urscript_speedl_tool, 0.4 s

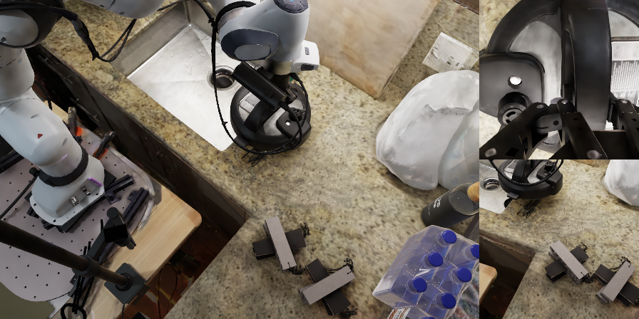R 84 870 557, -3 100 -2, -73 -1 68, 28. Camera 1157, 0 91 41, 100 0 0

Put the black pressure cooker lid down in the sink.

speedl(in_tool([-0.010, 0.262, -0.001, 0.01, 0.00, -0.01]), a=5)
rq_move(254)
